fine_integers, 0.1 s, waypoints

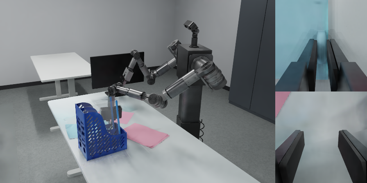R 514 -326 179, 43 5 -90, 10 -100 -1, 31. L 630 134 24, 6 -13 -99, -97 -24 -3, 8. Camera 615 1835 913, -10 -93 -34, -99 11 0
51392,-32557,17866,-30292,-1416,-6888,3067,63028,13396,2443,24133,-18948,2071,839

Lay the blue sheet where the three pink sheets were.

51391,-32555,17866,-30294,-1380,-6936,3132,63045,13418,2457,24143,-18920,2062,2648
